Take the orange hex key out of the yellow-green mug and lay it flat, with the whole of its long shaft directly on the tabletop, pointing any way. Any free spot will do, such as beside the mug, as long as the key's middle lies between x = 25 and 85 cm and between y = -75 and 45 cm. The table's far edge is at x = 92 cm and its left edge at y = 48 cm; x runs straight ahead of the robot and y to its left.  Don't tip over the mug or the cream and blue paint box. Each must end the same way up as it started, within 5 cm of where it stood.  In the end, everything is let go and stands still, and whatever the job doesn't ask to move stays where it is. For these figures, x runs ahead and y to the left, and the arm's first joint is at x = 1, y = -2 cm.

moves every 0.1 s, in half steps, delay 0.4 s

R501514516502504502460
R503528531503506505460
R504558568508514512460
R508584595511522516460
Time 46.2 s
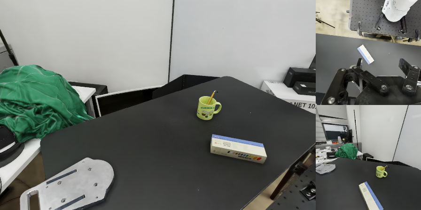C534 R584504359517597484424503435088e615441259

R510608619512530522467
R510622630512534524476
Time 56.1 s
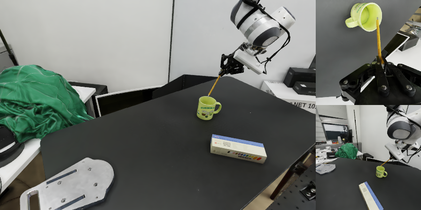C534 R581595461459584536414452515008e586473345

hold
hold
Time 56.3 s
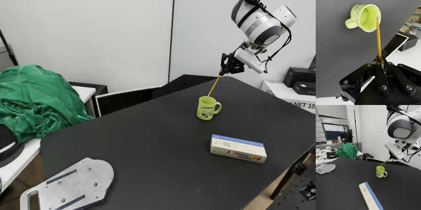C534 R580594460459584535414451515008e587472344

hold
hold
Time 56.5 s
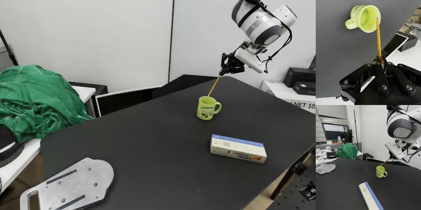C534 R580594460459584535414451515008e587472344

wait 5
R501500504
R501500504
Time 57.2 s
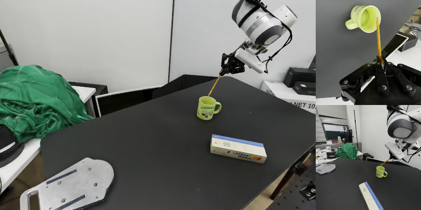C534 R581594460459584535414451515008e587472344

R505506493492508501493
R509512483484516501493
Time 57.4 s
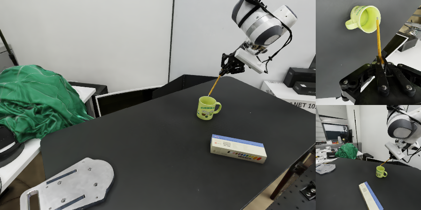C534 R580594460458584535414451515008e587472344

R519528463463530504493
R528544442446542505493
R539564426430554506493
R544578420422560505493
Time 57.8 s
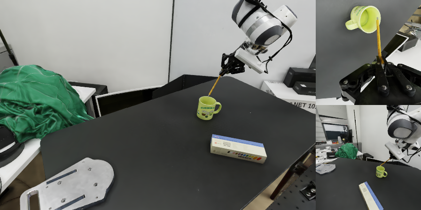C534 R581595459459585534415451519008e587472344

R543590418418564506493
R542598424418566504493
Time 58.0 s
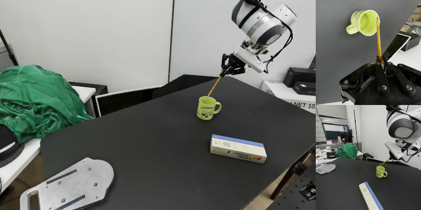C534 R582597456459587528418452532008e587472345

R540612424416566504493
R536622423416566504493
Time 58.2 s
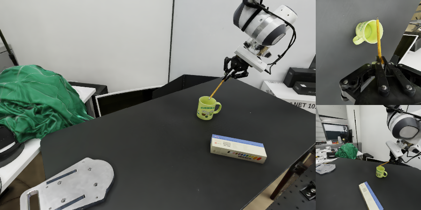C534 R585601449460590516426458552008e587474346

R531636428424560505493
R528646434432552504493
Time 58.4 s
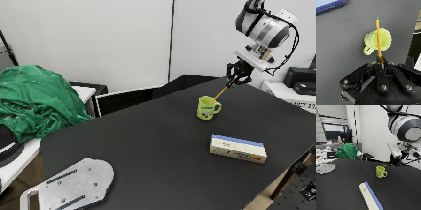C534 R588607442459591502437469571008e587477348

R517638458455534502493
R505626483474520499493
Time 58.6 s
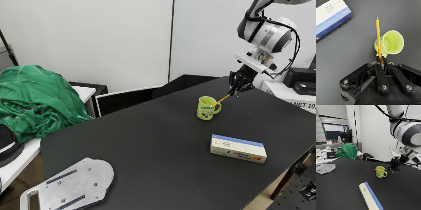C534 R590615434456589490450486586007e588483351

R493596505488510500493
R485570516496506501493
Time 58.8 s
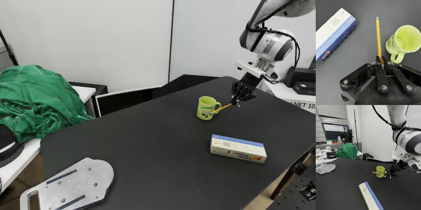C534 R593625427453586480463502593007e590491355

R486546522
R490532525
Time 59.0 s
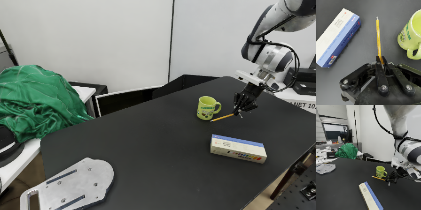C534 R595635423452584475469511595007e592499357

R494520523
R494514521
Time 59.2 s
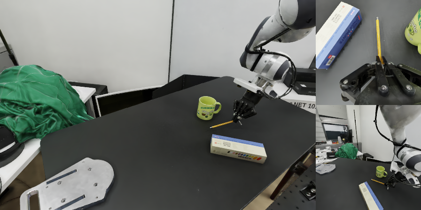C534 R595642422452583473470513594007e593504359

R493508519
R493508517
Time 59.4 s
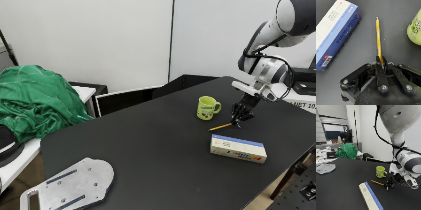C534 R594644422452583473470514594007e593506359

R494506513
R497506508
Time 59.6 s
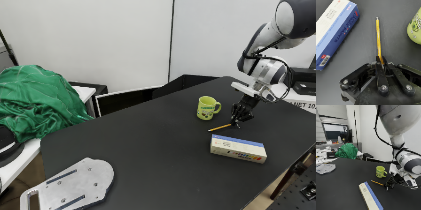C534 R595645423452583473470513594007e593508359

R499504504
hold
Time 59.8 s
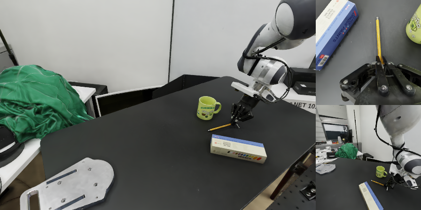C534 R594645424451583474471513595007e594508359

hold
hold
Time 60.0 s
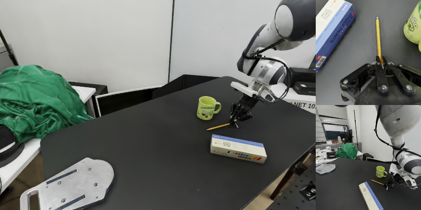C534 R594646425450583475472512595007e594509359

R501498496
R501498496
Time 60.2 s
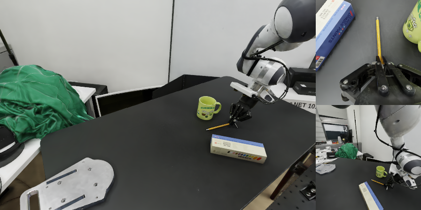C534 R593646425450583475472512595007e594510360

R501498496
R501498496
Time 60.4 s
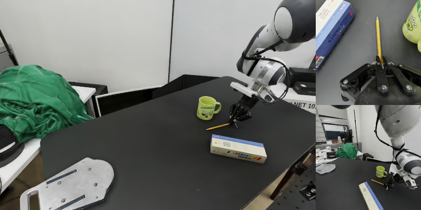C534 R594646425450583475472512595007e594510360

R501498496
R501498496
R501498496500498500538
R500496498500498500538
R500496498500498498537
R500496498500500498527
R502484500500498498518
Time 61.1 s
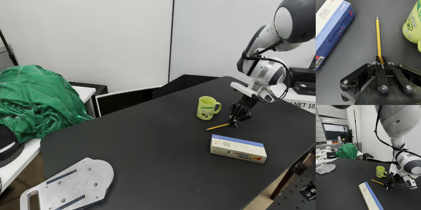C534 R594646425450583475472512595008e594510360

R504472501500498498508
R510446504
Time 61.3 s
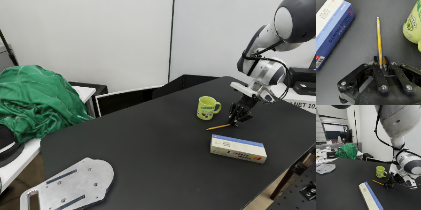C534 R594646425450583475472512595027e594510360

R513422504
R516410503
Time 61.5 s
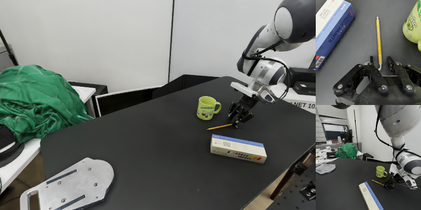C534 R594646425450583475472512595045e594510360

R516404499
R514420492
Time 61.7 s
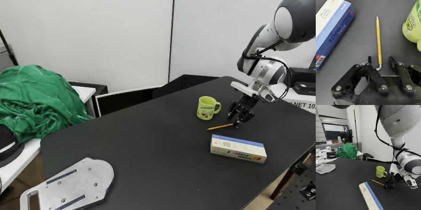C534 R594644426451583475472512595045e594509359

R508436487
R503462482
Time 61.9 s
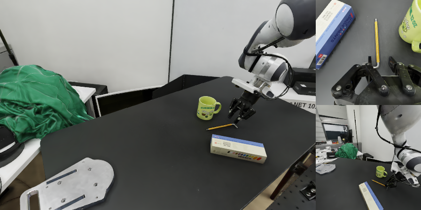C534 R596639428450583475471511595045e594506359

R499480480
R499490480
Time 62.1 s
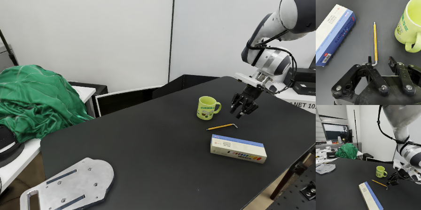C534 R597632429450583476471511595045e594502358

R499494482
R499494484
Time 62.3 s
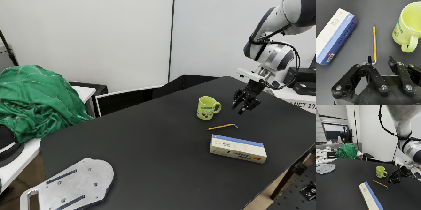C534 R598629429450583476471511595045e594500358

R500492486
R500492490
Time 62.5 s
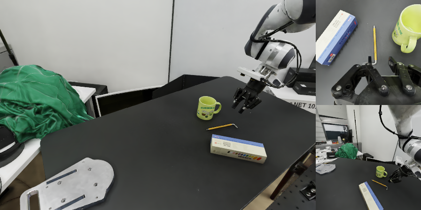C534 R598628429450583476471511595045e594499358

R499492494
R500496498
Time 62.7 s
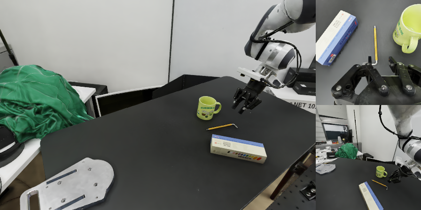C534 R598628428450583475471511595045e594499358

hold
R502504502
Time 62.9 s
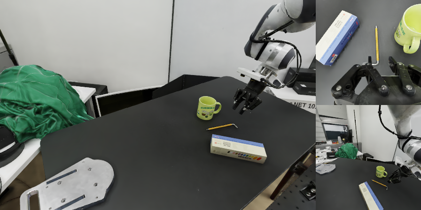C534 R598628427451583474471512595045e594498357

R501506504
R501506506
